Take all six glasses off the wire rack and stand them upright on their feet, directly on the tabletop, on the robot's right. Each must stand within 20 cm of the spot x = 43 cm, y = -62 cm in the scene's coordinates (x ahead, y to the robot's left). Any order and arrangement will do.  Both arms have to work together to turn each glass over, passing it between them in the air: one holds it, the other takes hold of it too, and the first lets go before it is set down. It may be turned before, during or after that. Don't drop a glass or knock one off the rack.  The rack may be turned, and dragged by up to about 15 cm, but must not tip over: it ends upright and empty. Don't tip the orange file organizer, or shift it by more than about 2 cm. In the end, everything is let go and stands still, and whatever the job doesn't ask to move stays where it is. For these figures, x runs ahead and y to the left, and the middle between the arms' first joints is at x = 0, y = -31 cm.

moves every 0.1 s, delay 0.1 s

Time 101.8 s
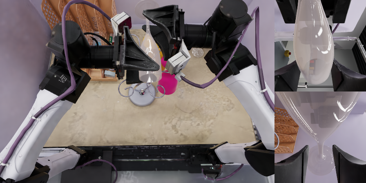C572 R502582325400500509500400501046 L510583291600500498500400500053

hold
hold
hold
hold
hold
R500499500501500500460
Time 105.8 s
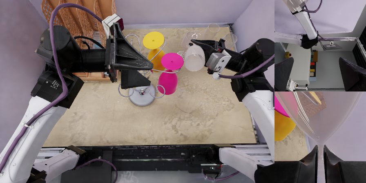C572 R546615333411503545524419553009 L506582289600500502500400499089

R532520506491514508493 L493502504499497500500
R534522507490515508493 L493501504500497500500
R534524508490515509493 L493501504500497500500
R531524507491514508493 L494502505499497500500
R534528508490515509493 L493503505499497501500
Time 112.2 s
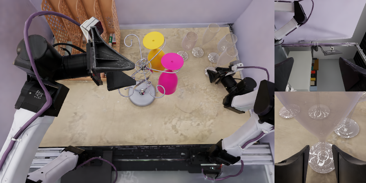C572 R601690346466516593594503534045 L497582290599500513500400498089

R502486506506499498500
R502486506506499498500
R502485506506499498500
R501486506506499498500
R501486506506499498500
R501486506506499498500
R501488505505499499500
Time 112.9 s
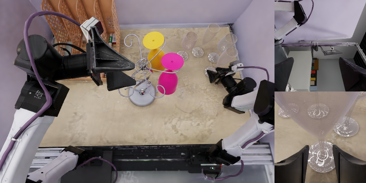C572 R601690346467516593594503533046 L497582290599500513500400498089

R500491504503499499500
R500494503
R499498501
hold
hold
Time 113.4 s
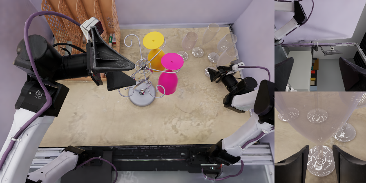C572 R602687347466513593594500534046 L497582290599500513500400498089

hold
R501496499499500501540
R501494497499500501540
R502492492498500500531
R504493487497500500505
R507497477494501501500
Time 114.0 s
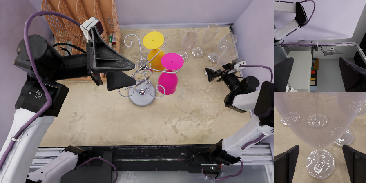C572 R602682347465510593594498535087 L497582290599500513500400498089

R508501467492501501500
R498505459493499502500
R487504455495497503500
R481506460497496503500
R474502464499495503500
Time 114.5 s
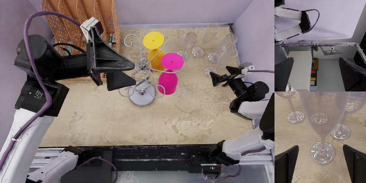C572 R602677336465512593594500535088 L497582290599500513500400498089

R471495469502494503500
R466490469503493504500
R474492478503495503500
R470491481502493503500
R466490481501492504500
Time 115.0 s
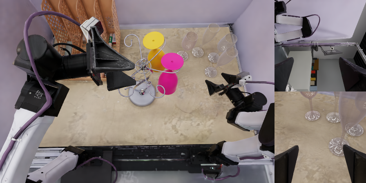C572 R593673326460507591591500541088 L497582290599499513500400498089

R459489477500491504500
R468493481500493504500
R470494481499493504500
R470497479496493505500
R462495475496491505500
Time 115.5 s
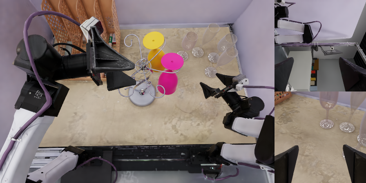C572 R582665321451501587587499549088 L497582290599499513500400498089

R470499480495493504500
R471503480493493505500
R471509479489493506500
R464506475488491506500
R473508481489494505500
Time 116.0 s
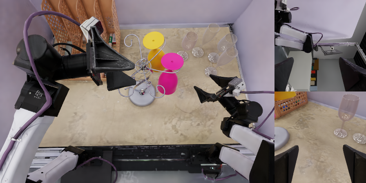C572 R570656314440496580580496560088 L497582290599499513500400498089

R469505479488492506500
R463506477485490506500
R458505475486489507500
R464505479489491507500
R476512488488496506500
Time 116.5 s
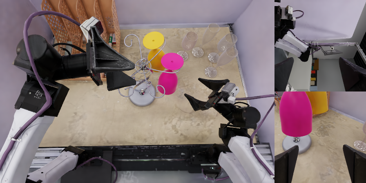C572 R552645302425491566566495575088 L497582290599499513500400498089

R484518495487499506500
R489518497488500505500
R491517499489501504500
R492518502490501503500
R492518503491501502500
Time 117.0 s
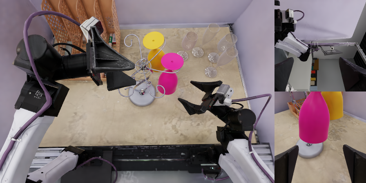C572 R546645299422490562562502579088 L497582290599499513500400498089

R493518504491501502500
R493516506492501501500
R493513506493500501500
R494511506494501501500
R497508507495502501500
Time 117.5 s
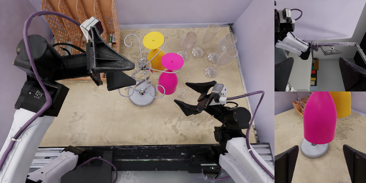C572 R542647299420493559559507581088 L497582290599499513500400498089

R499506507497502501500
R500505507497503501500
R501506507497503500500
R501505507497503500500
R501505507497503500500
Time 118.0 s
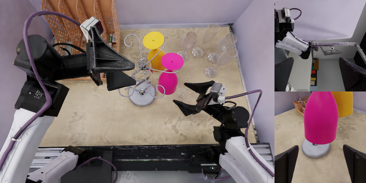C572 R542648299419493559558508581088 L497582290599499513500400498089

R501506506497502500500
R501505504
R501503502
hold
hold
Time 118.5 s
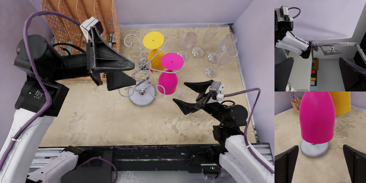C572 R542649300421495561560511579088 L497582290599499513500400498089

hold
R493497503
R486495506499500499500
R478494511497499499500
R476496515495499498500
R485503514495500498500
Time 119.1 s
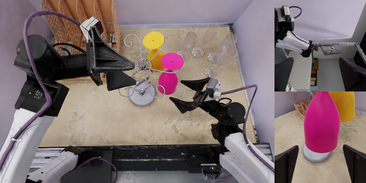C572 R537646302419494558557511581088 L497582290599499513500400498089

R487507513495500497500
R489508511496499497500
R486505511497498497500
R489504508498498498500
R491504506498498498500
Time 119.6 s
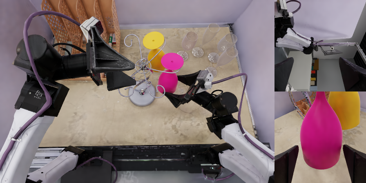C572 R531646307418498557556514582088 L497582290599499513500400498089

R493505504498498498500
R492503504499498498500
R491504504499497498500
R493505502499498498500
R494505503499498498500
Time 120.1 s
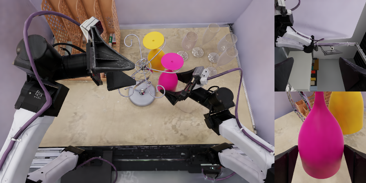C572 R528646309417499555554515583088 L497582290599499513500400498089

R494504502
R495503502
R496504500
R498504499
R499504499
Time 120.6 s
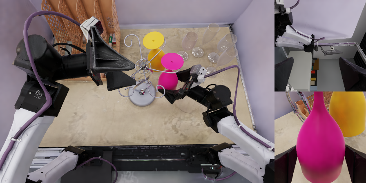C572 R526646310416500554554516583088 L497582290599499513500400498089

R499504499
R499504499
R499504499
R500503499
R500503500
hold
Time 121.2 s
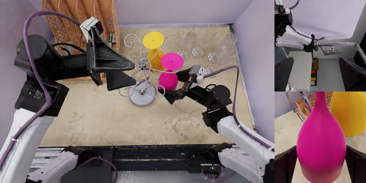C572 R526646310416500554553515583088 L497582290599499513500400498089

hold
hold
hold
hold
R500499499500499500460
R500499499500499500460
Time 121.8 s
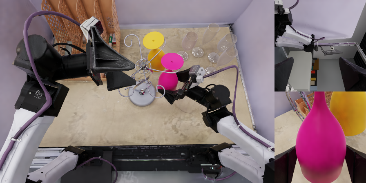C572 R526647310416501554554515583083 L497582290599499513500400498089

R500499499500499500460
R500499500500500500460
R500499500500500500460
R501492502
R501485503500500499490
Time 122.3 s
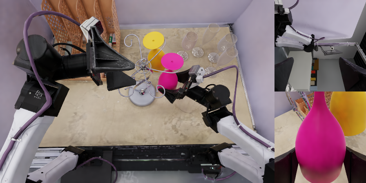C572 R526647310416501554553515583078 L497582290599499513500400498089

R502478504500500498490
R502472504502500497490
R503476503502501498490
R504483501
R510493497501502499490
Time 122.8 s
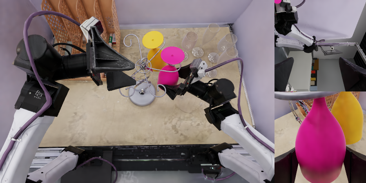C572 R525639312415502553553513584079 L497582290599499513500400498089

R516495494503504500490
R520492491505505501490
R521494488506505501490
R516501484504503501490
R511505483503502500490
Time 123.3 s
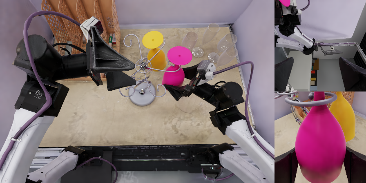C572 R530636310418500557557510582079 L497582290599499513500400498089

R502506483502499500490
R497504485502498500490
R487505489500495500490
R480507491498493499490
R474509496497491499490
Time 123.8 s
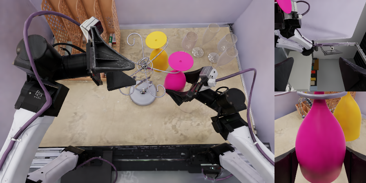C572 R530636305417499555555510583079 L497582290599499513500400498089

R472508504496492498490
R478502514498495499490
R484496519500498500490
R495495523501501500490
R501494525501503500490
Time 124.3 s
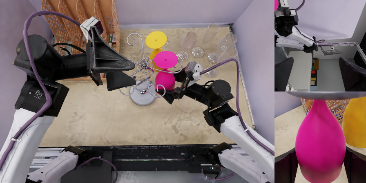C572 R521641308413506548549515586079 L497582290599499513500400498089

R511491524503505501490
R517491522503506501490
R518493516503506501490
R516493510503504501490
R513493505503501501490
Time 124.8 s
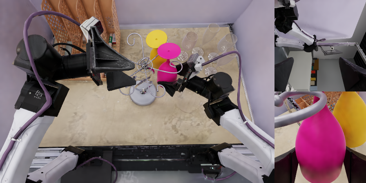C572 R525641315416507553554515583079 L497582290599499513500400498089

R513492502
R513492501
R511491499
R510491497503499501490
R510490497503498501490
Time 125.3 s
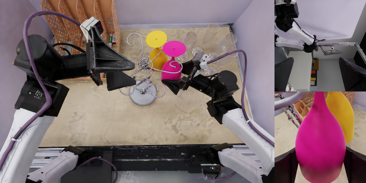C572 R529641317416507554555516582079 L497582290599499513500400498089

R509489497503499501490
R506491497503499501490
R503491497503499501490
R502491497503499501490
R502491497503499501490
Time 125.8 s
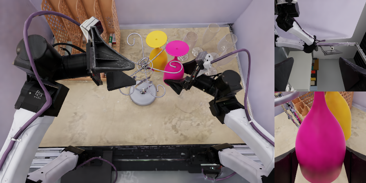C572 R531640317416507554554516583079 L497582290599499513500400498089

R502491498503500501490
R502492498
R501495499
R501498500
hold
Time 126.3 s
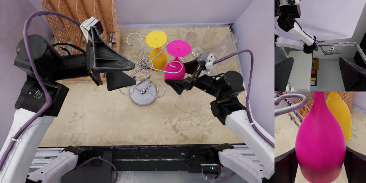C572 R531638316416505553554514583079 L497582290599499513500400498089

hold
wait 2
R509498501501499500490 L501500501500500500460
R518496502 L501500502500501500460
R530490506505497497490 L502500503499501500467
R535485509509495496490 L502500504499502500495
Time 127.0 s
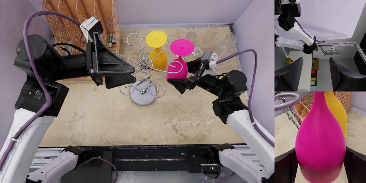C572 R535638317416504554554514583079 L497582290599499513500400498050

R524485506509493495490 L502500503
R518483507512490493490 L502500502
R514485510514488491490 L501499502
R514482513517487489490 L501499503500502500500
R515479514519489488490 L502499504
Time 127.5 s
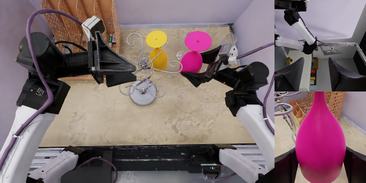C572 R546628322413500550550495587079 L497583291599500512500400498047

R507477509519488488490 L502500504500503500500
R502476506519488489490 L502500504
R498477505519488489490 L502499503500503500500
R496478505518489490490 L501499503
R492479505518490490490 L501499503500503499500
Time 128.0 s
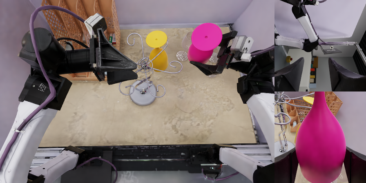C572 R549614326408499538536462585079 L498583293600500510500400499047

R489480504518490491490 L501500504
R484482503517490492490 L501500504
R480483503517490492490 L501500505499502500500
R475486501517489493490 L501499505
R473487500517489494490 L501498505500502500500
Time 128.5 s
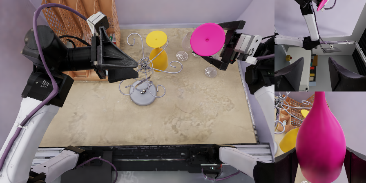C572 R546600327404499528521434572079 L498583294600499507499400499047

R470490498517490494490 L501500504499502500500
R468492498518490495490 L501501504499503500500
R465493496518491495490 L501501504
R463495495519491496490 L501500505
R461497495519491496490 L501499505500502500500
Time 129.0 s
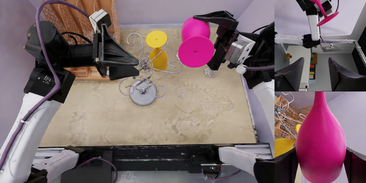C572 R535591324401499514508413549079 L499583295600500505500400500047

R459497497519492497490 L500499504500502500500
R457497500519493497490 L501499505499502500500
R456497502519495498490 L500501505499502501500
R468501505512498498490 L500500504
R472503508510499498490 L500501504
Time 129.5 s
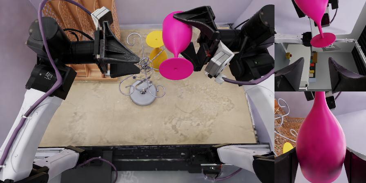C572 R519584319400498500502402521079 L500582296600499503499400500047

R475503510507500498490 L500503503
R473503510506500498490 L500504503498501501500
R474506508504500498490 L500504504
R482509508 L500504504
R485509509500501498490 L500503503
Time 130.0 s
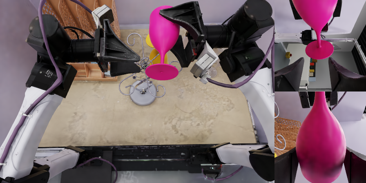C572 R511581320400498496502400505079 L500582297600499502499400500047

R486509509 L500503503499501501500
R484509508498501498490 L500502503
R483510507498501498490 L500502503
R484510507498501497490 L500502502
R484509508498501497490 L500501501500501500500
